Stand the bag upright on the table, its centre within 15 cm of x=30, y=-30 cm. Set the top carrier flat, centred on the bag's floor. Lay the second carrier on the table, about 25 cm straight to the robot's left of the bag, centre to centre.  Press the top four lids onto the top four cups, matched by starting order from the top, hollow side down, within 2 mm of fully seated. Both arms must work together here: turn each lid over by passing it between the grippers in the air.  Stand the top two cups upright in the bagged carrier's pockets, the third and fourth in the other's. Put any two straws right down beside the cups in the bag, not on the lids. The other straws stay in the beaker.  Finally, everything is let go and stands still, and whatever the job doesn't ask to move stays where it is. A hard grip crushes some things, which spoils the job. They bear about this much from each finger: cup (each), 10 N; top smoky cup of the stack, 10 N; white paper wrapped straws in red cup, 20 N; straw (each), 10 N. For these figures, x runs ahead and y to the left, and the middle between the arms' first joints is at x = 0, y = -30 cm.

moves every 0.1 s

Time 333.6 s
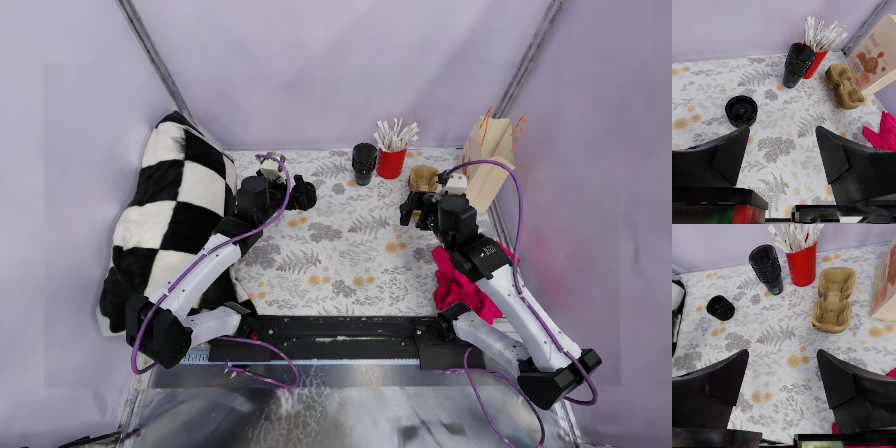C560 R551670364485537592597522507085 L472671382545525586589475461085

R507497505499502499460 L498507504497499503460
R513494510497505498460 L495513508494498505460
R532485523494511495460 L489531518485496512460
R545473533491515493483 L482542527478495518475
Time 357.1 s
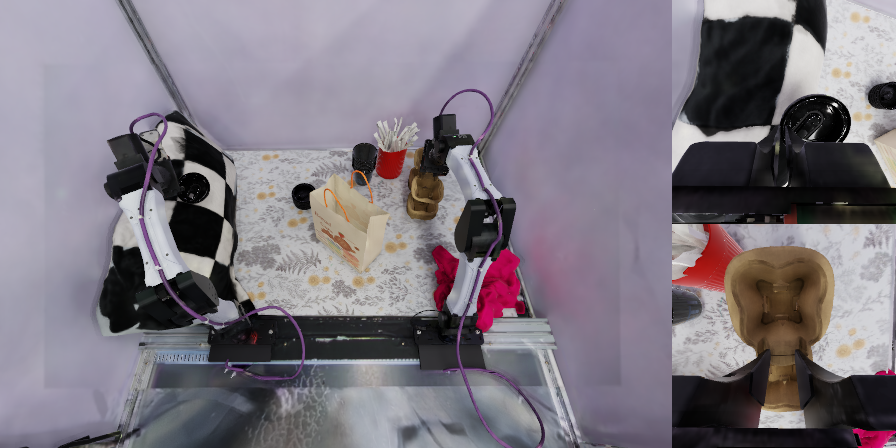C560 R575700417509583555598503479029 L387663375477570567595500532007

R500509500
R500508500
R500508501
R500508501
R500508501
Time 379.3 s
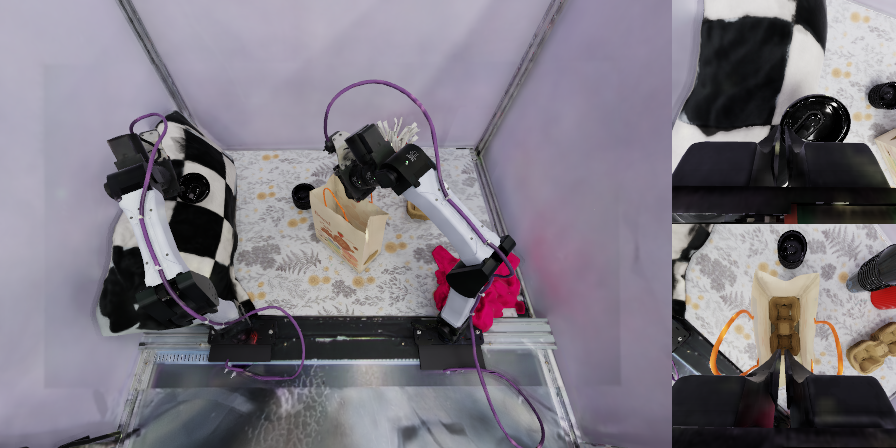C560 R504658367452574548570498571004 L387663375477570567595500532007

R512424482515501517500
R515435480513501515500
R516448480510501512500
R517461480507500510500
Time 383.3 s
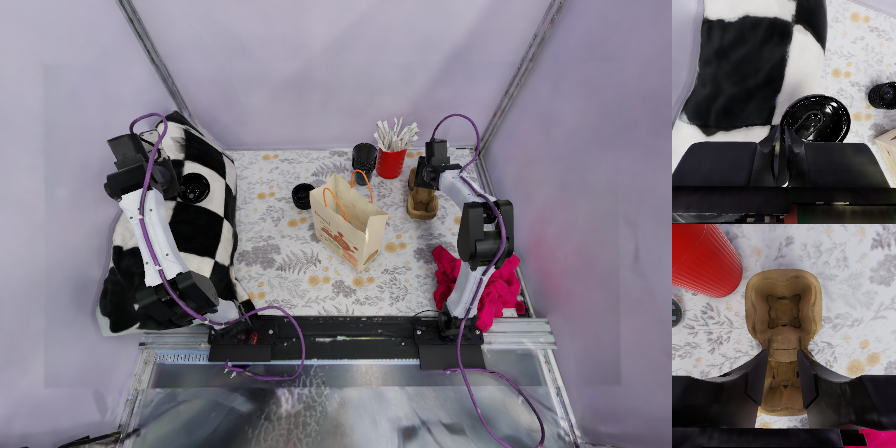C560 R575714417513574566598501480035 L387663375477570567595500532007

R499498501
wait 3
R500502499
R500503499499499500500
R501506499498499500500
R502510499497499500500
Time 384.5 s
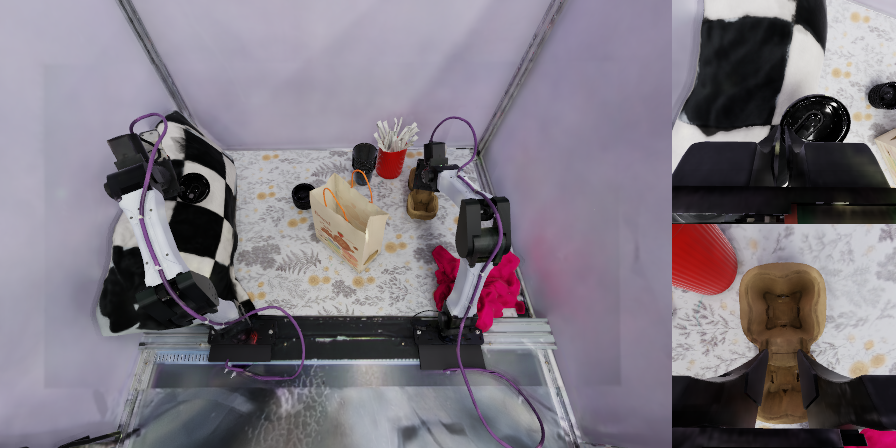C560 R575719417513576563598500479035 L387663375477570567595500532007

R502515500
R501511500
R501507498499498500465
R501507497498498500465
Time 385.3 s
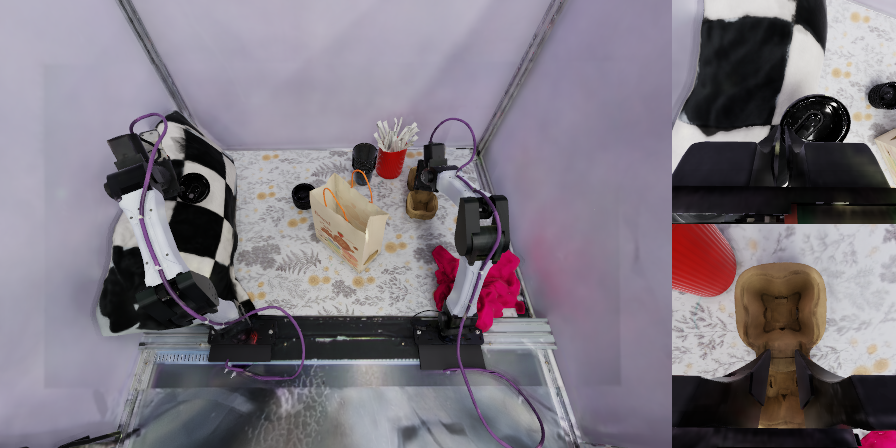C560 R575721418513576564598500480029 L387663375477570567595500532007

R501507496
R500507495
R500507495
R500501495499500500490
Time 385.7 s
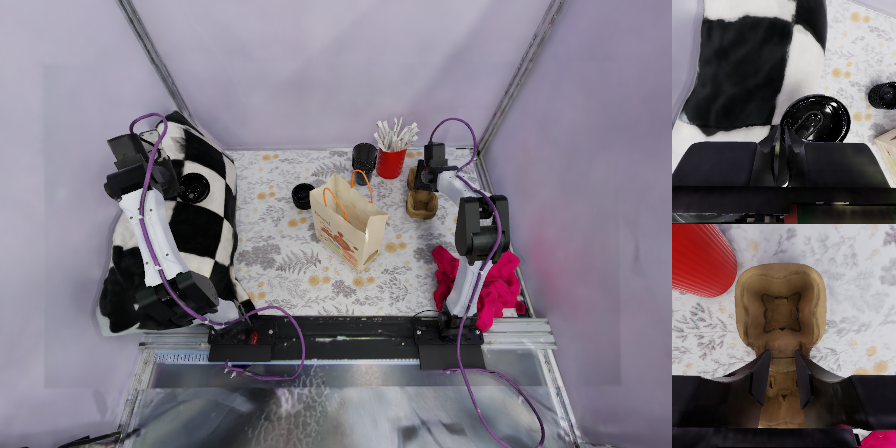C560 R576721419512576564598500481029 L387663375477570567595500532007

R500495494
R500485494502500500490
R500475494504501500490
R500460494508501500490
R500445495511501500490
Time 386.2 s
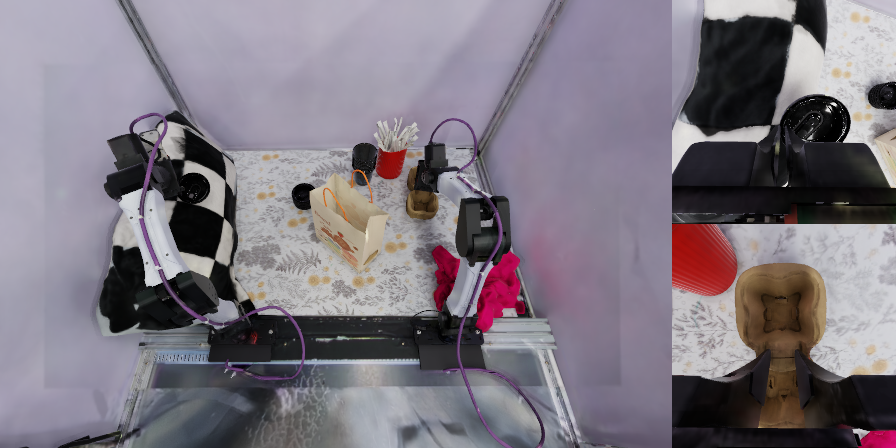C560 R576719418512575565598500481029 L387663375477570567595500532007

R500440497512501500490
R500441498512501500490
R500457498508501500490
R500470498505501500490
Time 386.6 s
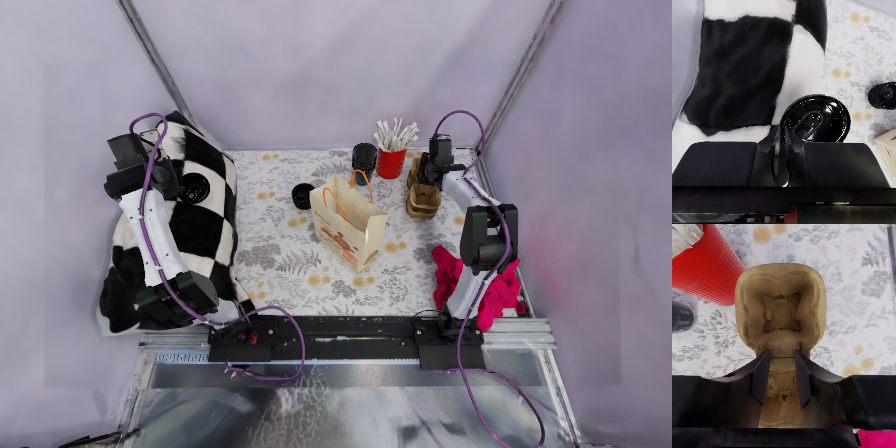C560 R576709418512569571598502481029 L387663375477570567595500532007

R500477498504501500490
R500478498504501500490
R500477499504501500490
R500477499504501500490
R500478499504501500490
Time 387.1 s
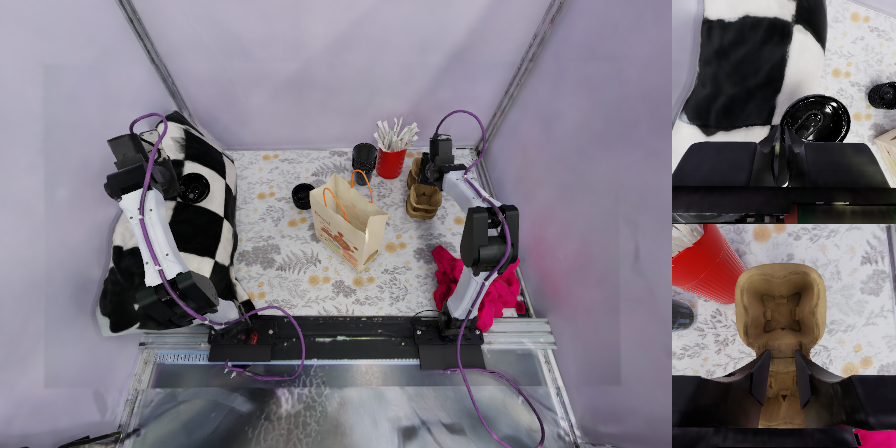C560 R576708417512569571598502481029 L387663375477570567595500532007

R500480501504501500490
R500486502503501500490
R500493503
R500499502
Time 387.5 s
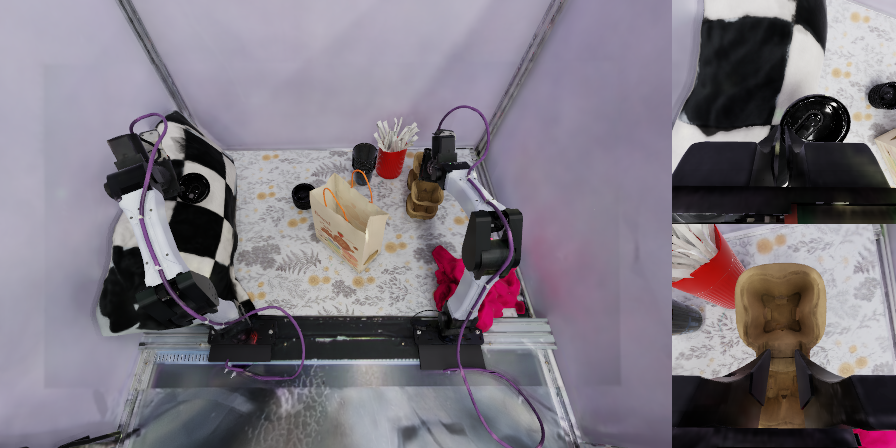C560 R576703417512567573598503481029 L387663375477570567595500532007

R500502501
R500503501
R500502501
R500502501
R500503501
R500503501
R499503501
R499503501
R500503501
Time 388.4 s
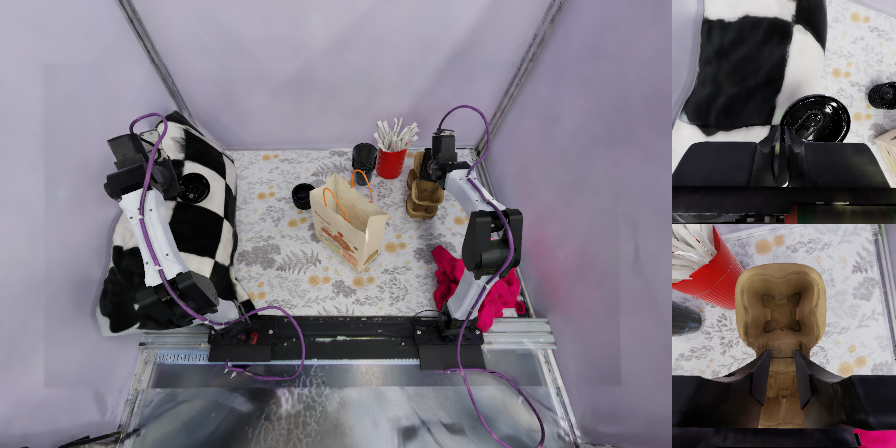C560 R576703417513567573598503480029 L387663375477570567595500532007

R500503501
R500503501
R499503501
R500503501
R500502500
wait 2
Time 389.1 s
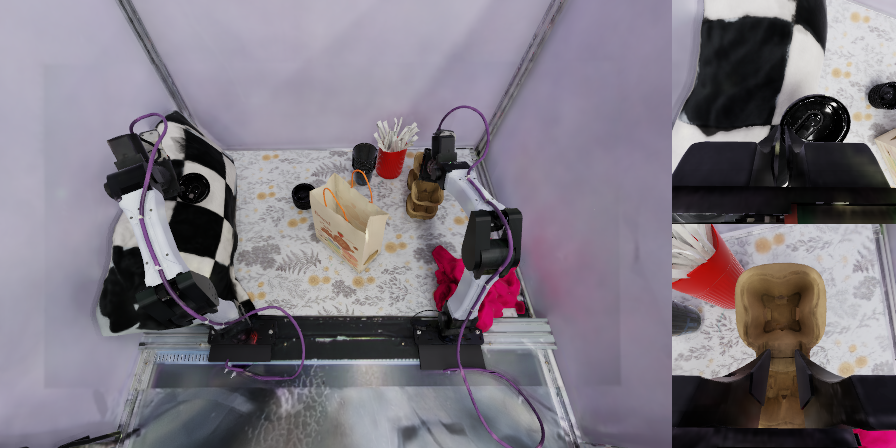C560 R576703418513567573598503480029 L387663375477570567595500532007

hold
R504492497501503501490
R507483493502506502490
R513459486505512504490
R517435478508517505490
R507410480511512504490
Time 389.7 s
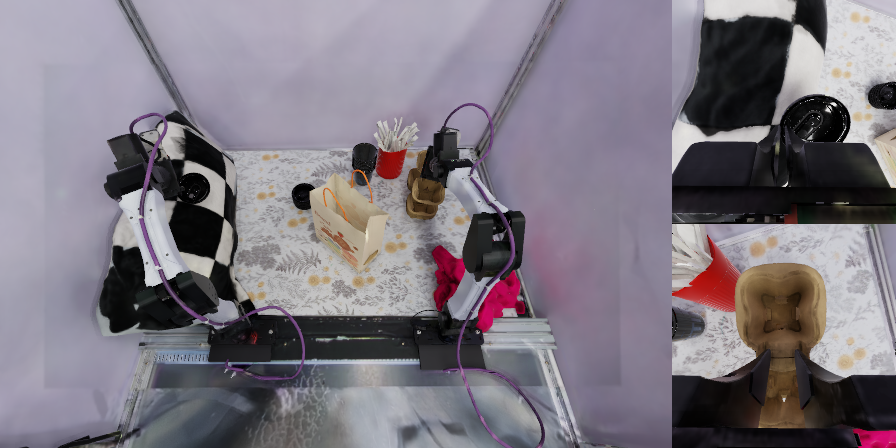C560 R577700416516567572596505474029 L387663375477570567595500532007

R495394484513505502490
R472401493511492498490
R455420497506482494490
R434444499502473491490
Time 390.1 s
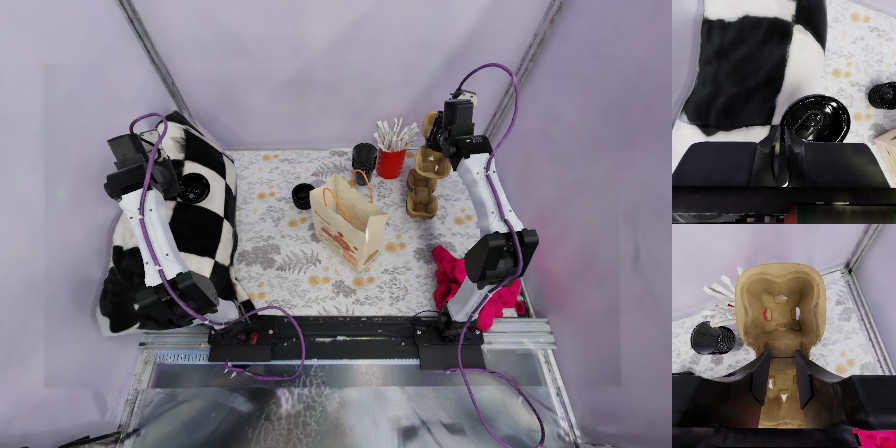C560 R571660418514550585597512477029 L387663375477570567595500532007

R425460503500467488490
R419476503499464488490
R416481502501463488490
R412481496504463491490
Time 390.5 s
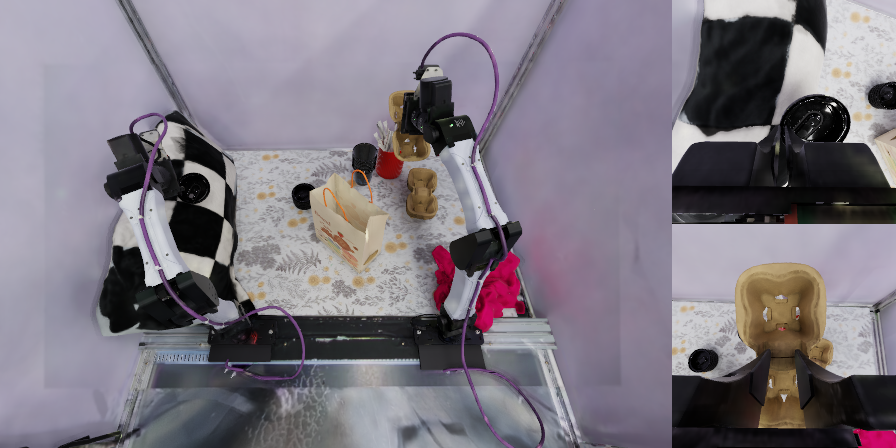C560 R546648422490545589600504509029 L387663375477570567595500532007

R410478492507464493490
R407478487509465497490
R406479485510466499490
R406484480510469501490
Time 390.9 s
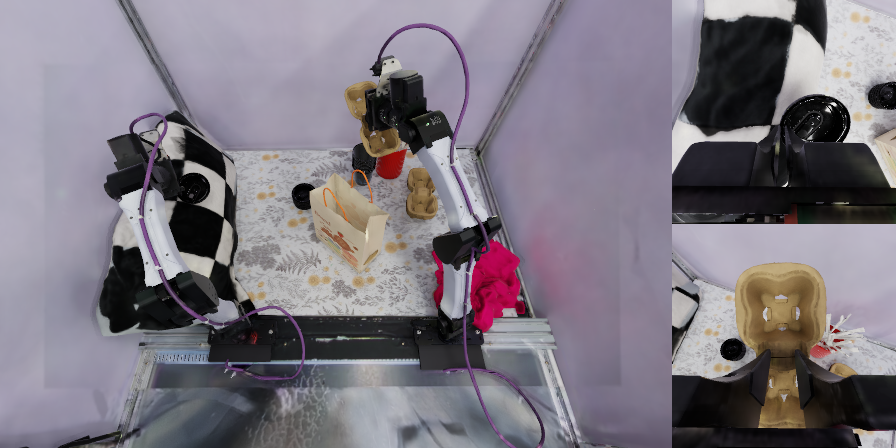C560 R519640419463537585592500540029 L387663375477570567595500532007

R405485479511470502490
R405490474510473504490
R405489472511475505490
R407496469510479505490
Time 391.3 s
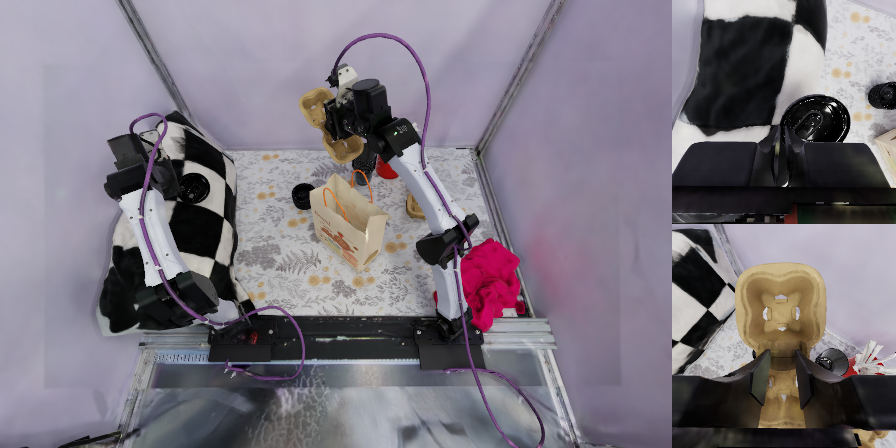C560 R494640413444532577581499559029 L387663375477570567595500532007

R409500468509482505490
R414511466507486503490
R419520465506489501490
R428533466503493498490
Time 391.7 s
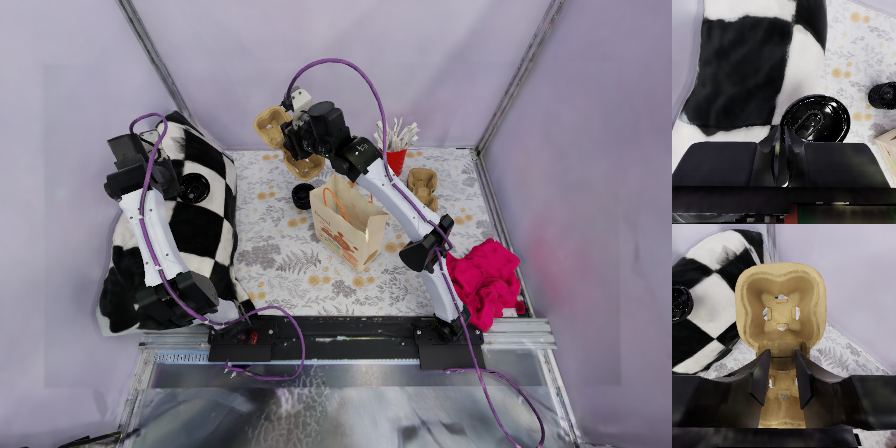C560 R463645399429527565567498574029 L387663375477570567595500532007

R435544467501495496490
R444562469498497491490
R452575471496497488490
R462583472494497485490
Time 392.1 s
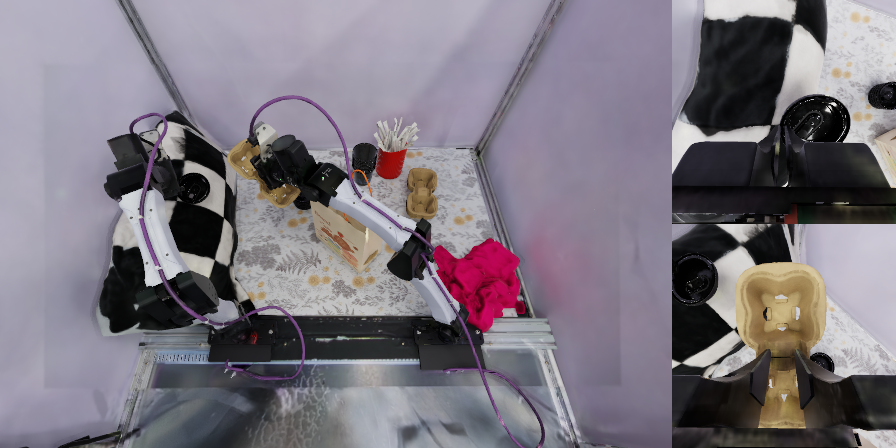C560 R445663387428535560562494578029 L387663375477570567595500532007

R469586472492496484490
R480588472490495483490
R487592471488494481490
R498597469484493479490
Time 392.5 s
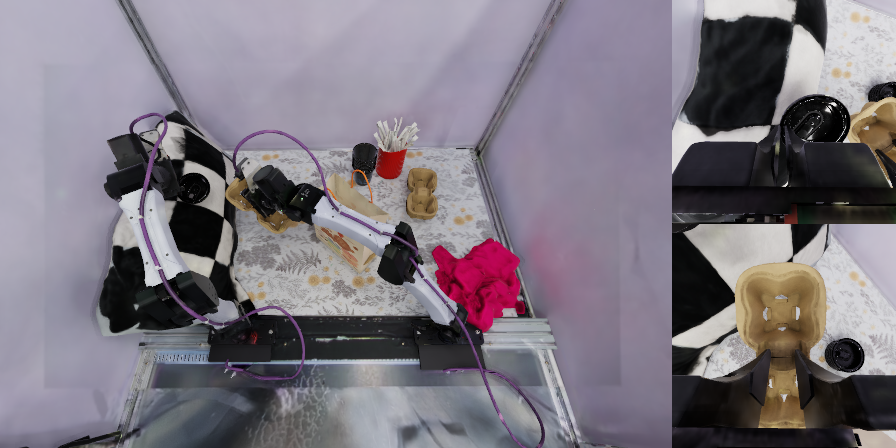C560 R438684380432550553558492581029 L387663375477570567595500532007

R505600467481492478490
R512599466479491478490
R516595465478491479490
R513576471483492485490
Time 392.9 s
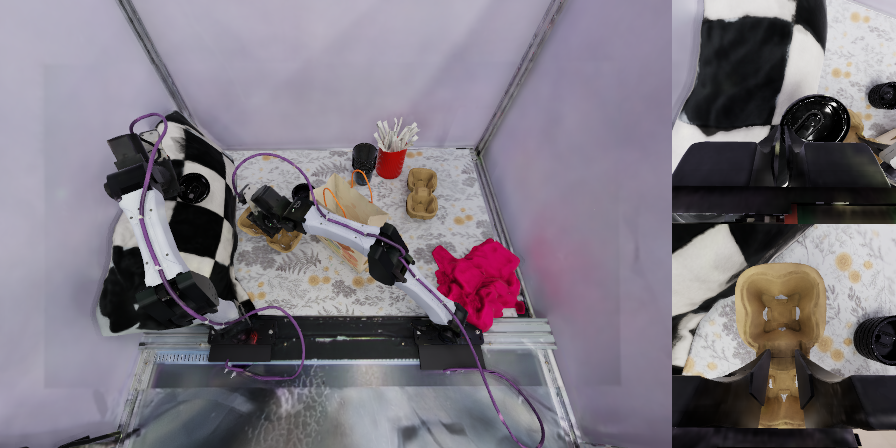C560 R440712372441571539551495586029 L387663375477570567595500532007

R509559478488494490490
R506543484492496495490
R502532489495497498490
R499525491497497500490
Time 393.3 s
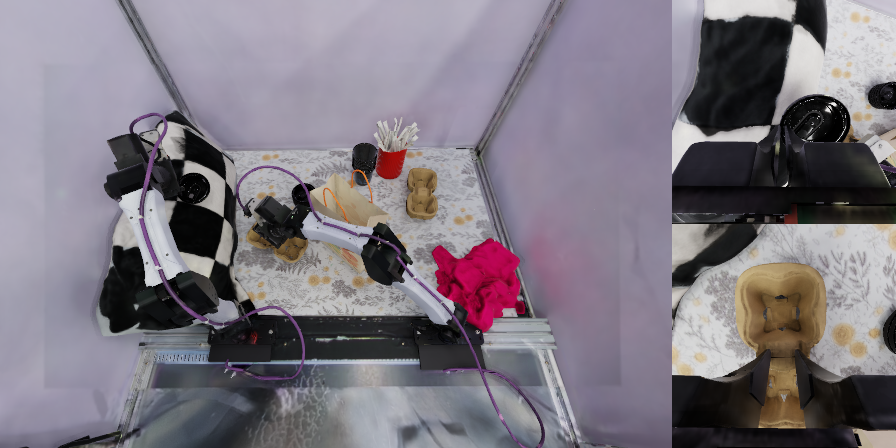C560 R443725369446577533549498587029 L387663375477570567595500532007

R498519493498498501490
R497513494498498501490
R498510493498498501490
R498508493498498500490
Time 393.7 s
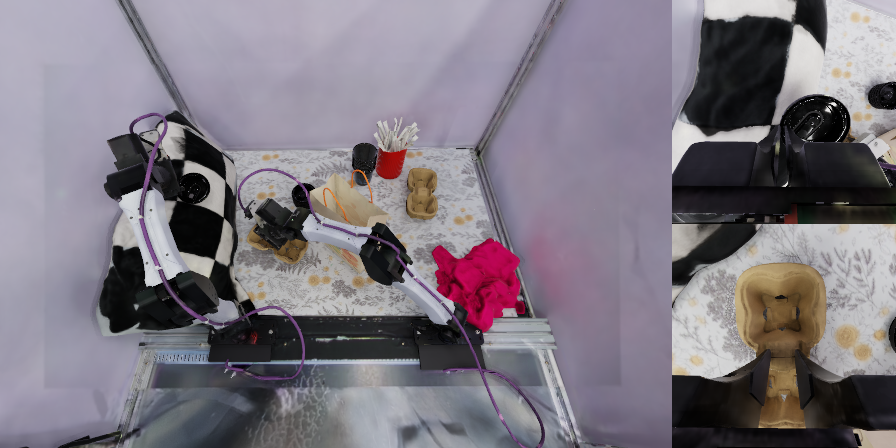C560 R443727369445577533549498587029 L387663375477570567595500532007

R499508493498498500490
R500509492497498499490
R500509492497498499490
R500509493497498499490
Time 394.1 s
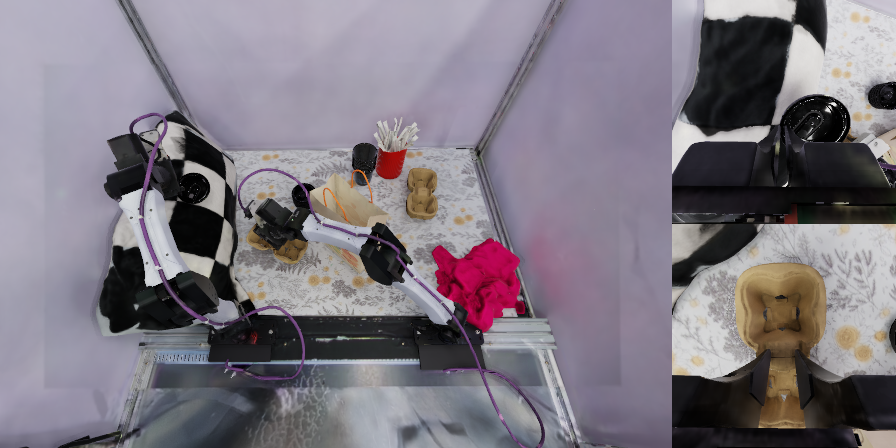C560 R442727369445577533549498587029 L387663375477570567595500532007

R500508494
R500507495
R500504496
R501504497
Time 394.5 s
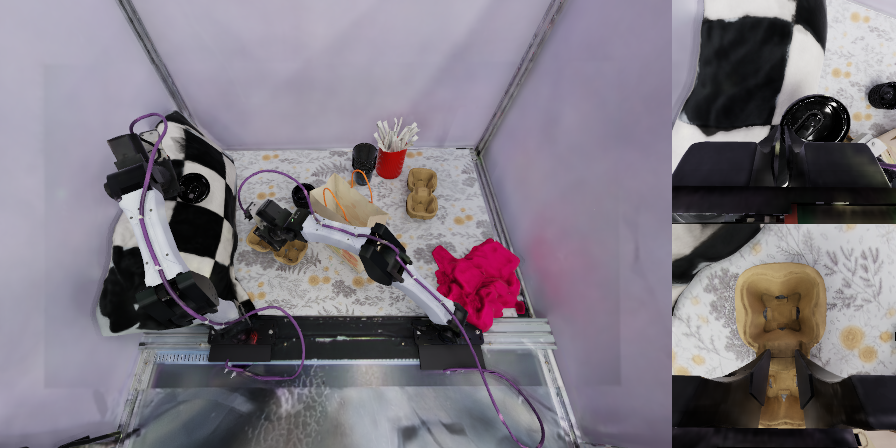C560 R442728368445577531548499587029 L387663375477570567595500532007

R501504498
R502504498
R502503498
R502503499
R502503499
R502503499
R502503499
R502503499
R502502499
R502502499
R502502499
R502502499
R502502499
R502502499
R502502499500500499514
R502502499500500499509
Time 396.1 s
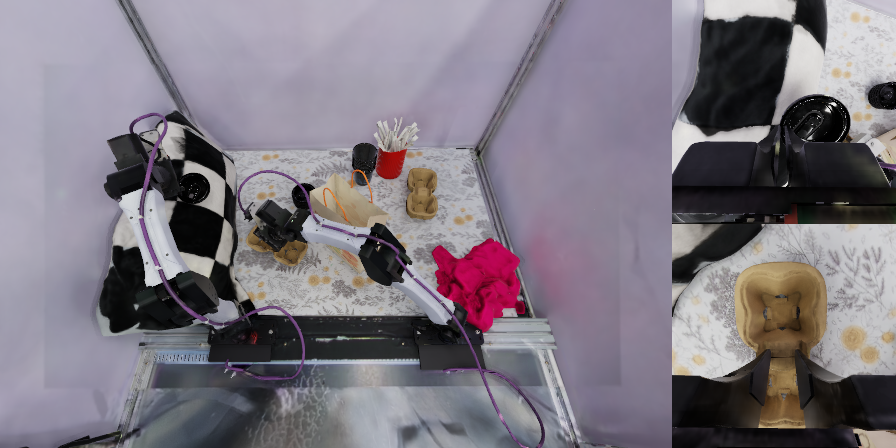C560 R442728368445577531548500588034 L387663375477570567595500532007

R502501499500500499509
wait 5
R500492500
R500485500
R500466500500501502500
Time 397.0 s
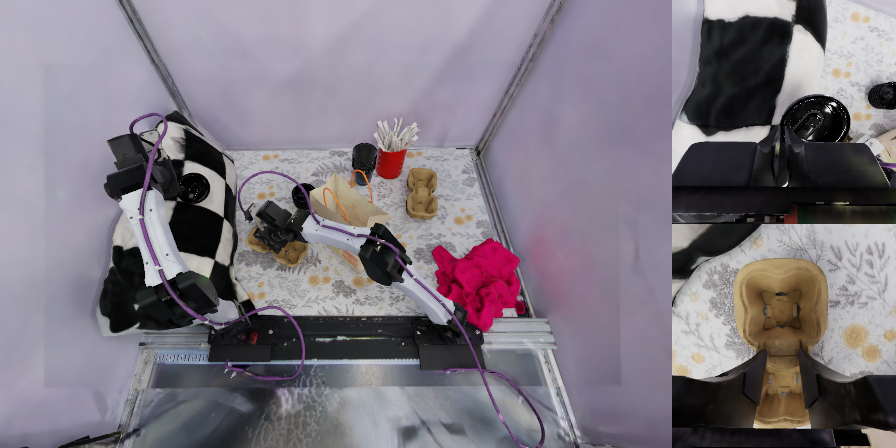C560 R443729367446579530548500588039 L387663375477570567595500532007

R499448500500502503500
R495419505501507512500
R490395509503512521500
R494384512502515526500 L507498504502502499494
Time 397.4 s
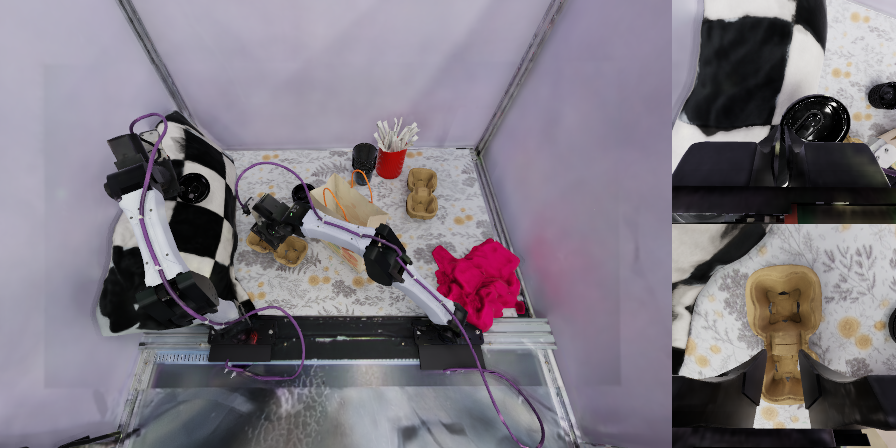C560 R443719366446579530552504585039 L387663375477570567595500532007

R498368516503517530500 L514496508505503498494
R502351524505518535540 L533490517511507494494
R508346527505517537540 L551485526517511491494
R524354537503517537536 L565480532522514487494
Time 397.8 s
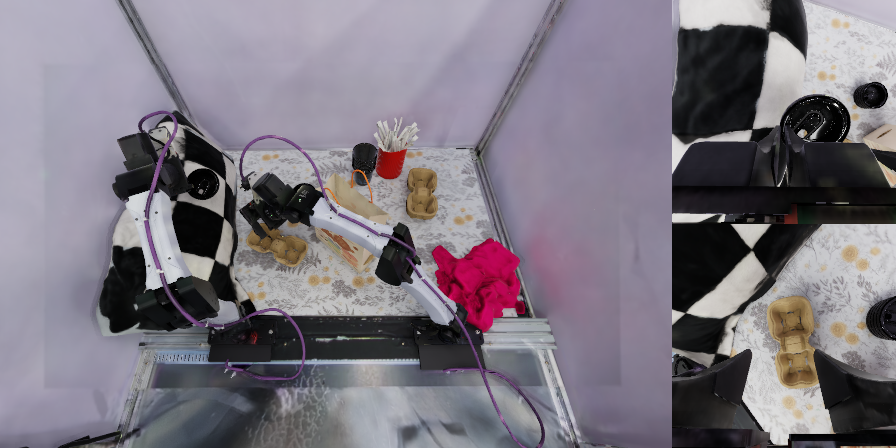C560 R442695367436568536560514579077 L394662378483567572596496527007

R536364543502516536508 L571476536525515485494
R549380546500515534505 L572474539526516482494
R555387547499513533500 L573472540526516480494
R560396546499511533500 L573471541524517478494
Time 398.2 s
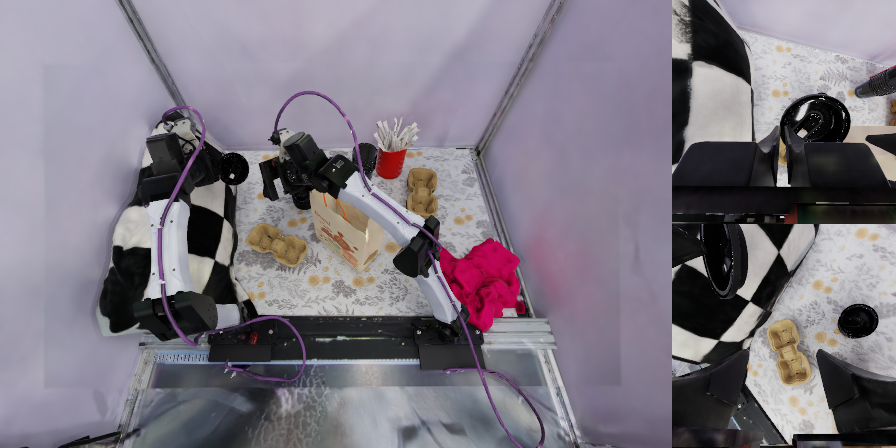C560 R457667383429553546568535565084 L418657389507550586597476506007

R562403546499510534500 L574469540523518477494
R565411545500509534500 L575467538522518476494
R566412544501508535500 L576470538520519475494
R566411542503507538500 L576474537517519472494
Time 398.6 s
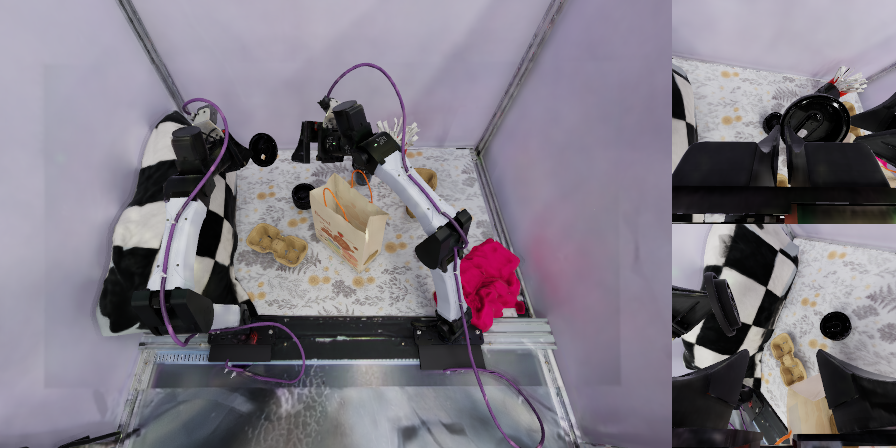C560 R478655400426542552566556549084 L440650399532529590589457483007

R566408540505507539500 L576475536515519471494
R568408536505506541500 L576474534512519467494
R568404534507505542500 L577471531510520465494
R570404530507503542500 L577470528505521461494
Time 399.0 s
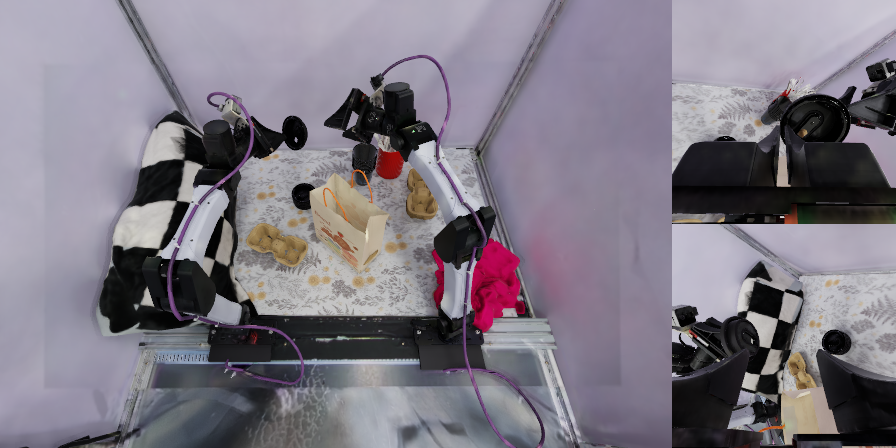C560 R497646414424526559554576536084 L460647408551512585571439466007

R572404527507502542500 L576470525501521459494
R554414515508500536500 L572467521496521457494
R535430506508498529500 L568459517494521456494
R508451496508496519500 L560456512491521456494
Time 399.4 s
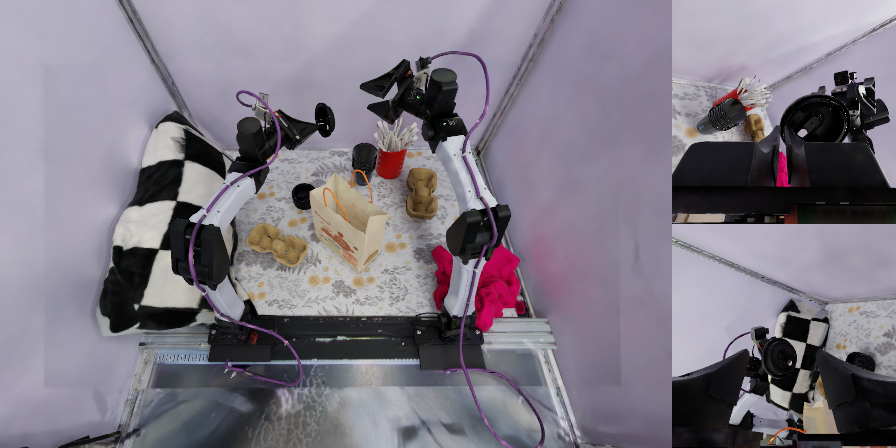C560 R518628426425500566526592530084 L485646418568494573532413463007

R489466490509495512500 L553458509488521456494
R488474491509497507500 L544465505486519461494
R490478492509499505500 L537471503485518465494
R497476494510500504500 L526475500488514473494
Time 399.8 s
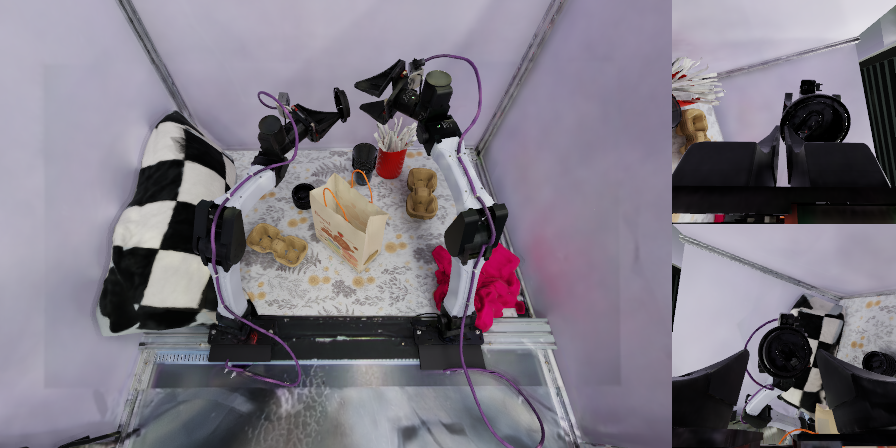C560 R513628424422497563519594529084 L499641422574480564494403476007

R502475496511501503500 L517477499492511479494
R505473497511502503500 L508480497497507487494
R505472496511502503500 L504483497500504491494
R505473497511502503500 L503487497502503495494
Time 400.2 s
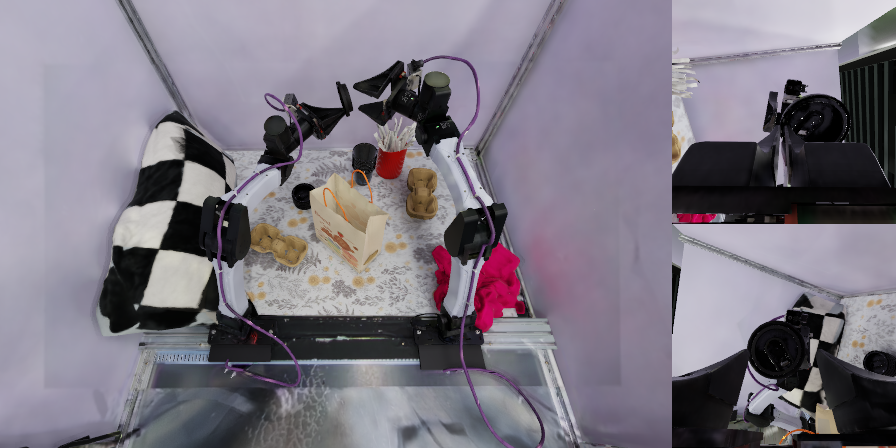C560 R513628424422496562519594529084 L502638422575475561480403484007

R505473497511502503500 L503490498502502497494
R505474497511502502500 L503492499503501498494
R505477497509502502500 L503493499503501498494
R505481497507502501500 L503495499
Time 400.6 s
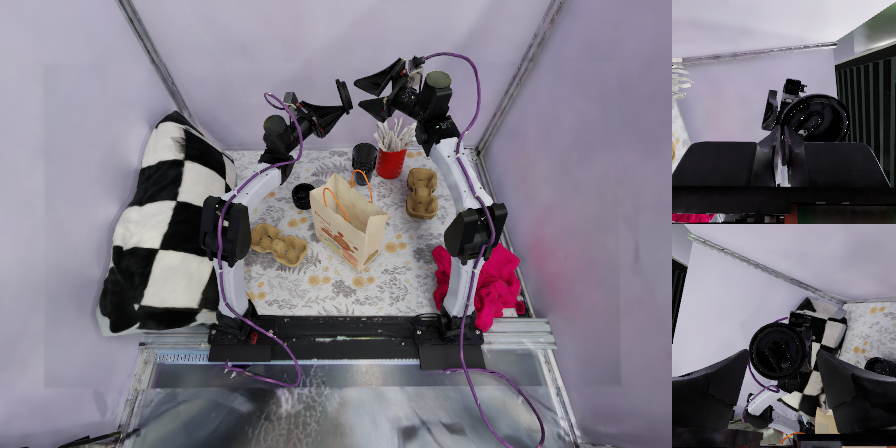C560 R513625424422492562518592534084 L502636422575472560478404483007

R504484497505501501500 L503497499
R503487496504501501500 L502499499
R502488495503500500500
R501491496
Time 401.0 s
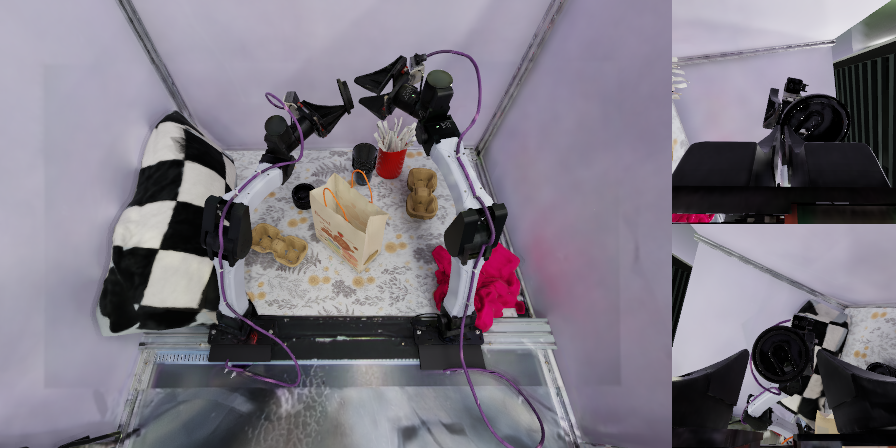C560 R513623424423489563517591537084 L503636421575471559477404482007

R501493496
R500497497
R500503498
R500504499
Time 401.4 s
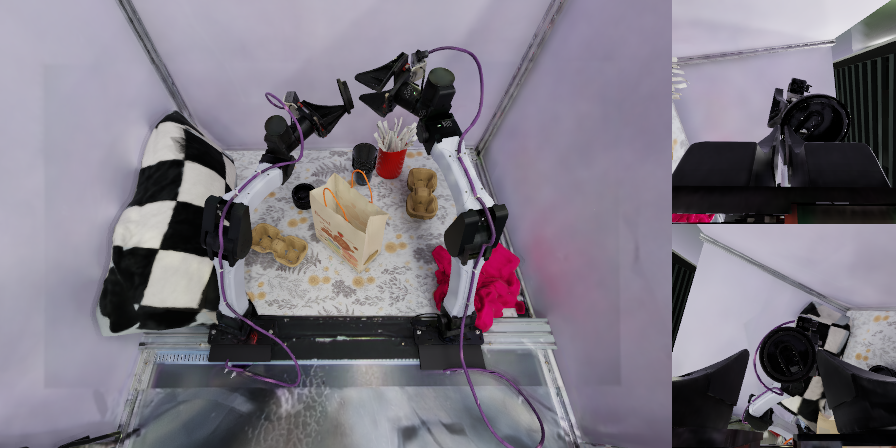C560 R513621423423488562517591539084 L503636421575471559477404482007

R500504499
R500504499
R499504499
R500504500
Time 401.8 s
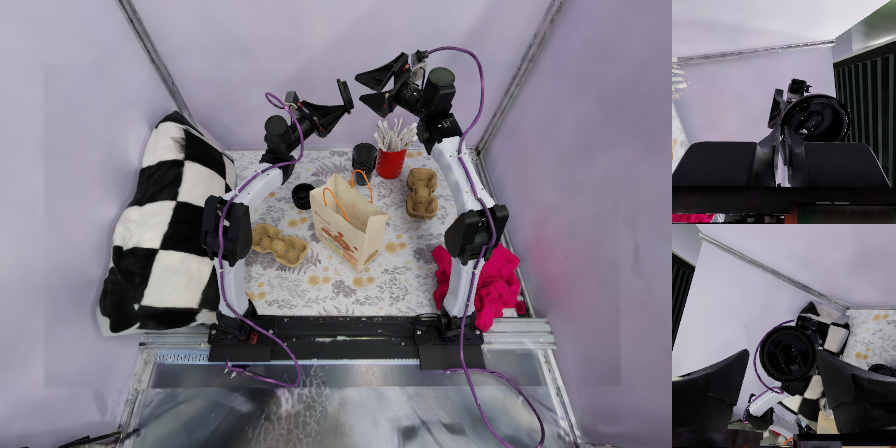C560 R513621423423488562517591538084 L503636421575471559477404482007

R499503500
R500503501
R499503500
R500503500
R499503500
R499503500
R498503501499500501500
R498504501499500502500
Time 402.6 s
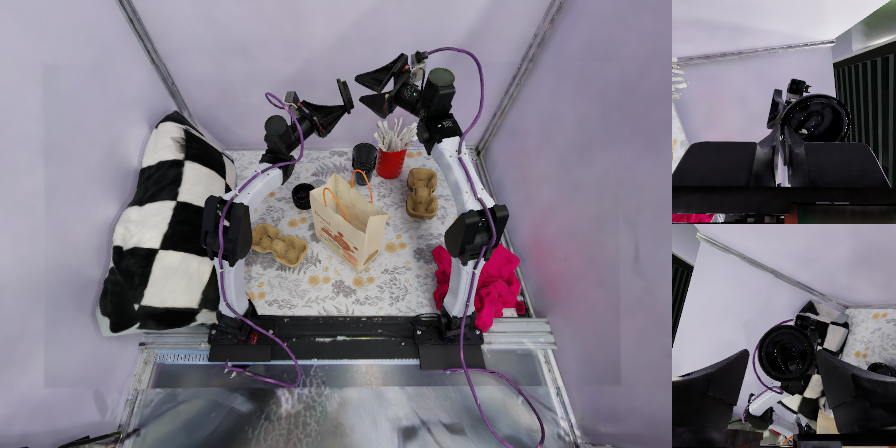C560 R513621423423489562517591537084 L503636421575471559477404482007

R495504501499500503500
R493502501500500504500
R491497500501500504500
R488494498502500504500
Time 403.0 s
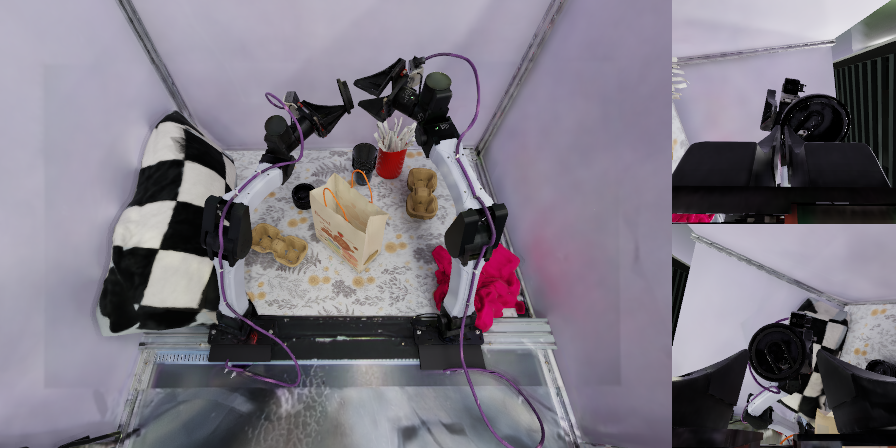C560 R512625423422490562517592535084 L503636421575471559477404482007

R488493498502501503500
R491494499502501503500
R495495501501502503500
R499495502501502503500
